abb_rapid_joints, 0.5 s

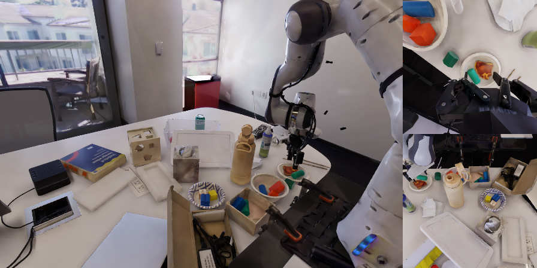R joints -10 48 -26 -124 49 159 57, 356 -348 66, -6 1 -100, 71 -70 -5, 75. Camera 36 535 641, 66 -59 -46, -66 -75 4
MoveAbsJ [-10.1,48.1,-26.1,-124.2,49.2,158.7,57.3], vmax, fine, tool0;
g_MoveTo 74.5;

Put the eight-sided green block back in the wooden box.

MoveAbsJ [-29.3,37.6,-7.7,-142.1,22.4,177.2,39.5], vmax, fine, tool0;
g_MoveTo 74.4;
